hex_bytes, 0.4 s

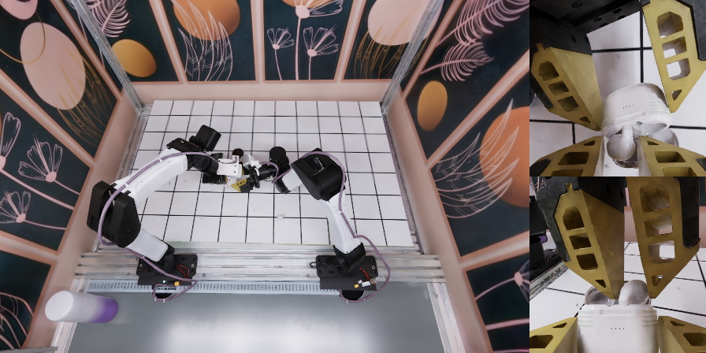R -134 845 469, -97 1 -26, -26 2 97, 45. L -159 821 472, 34 92 18, -6 21 -98, 15. Camera 947, -2 87 49, 100 2 0

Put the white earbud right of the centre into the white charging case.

800800800800800800AB27FF8017FA800800800E09
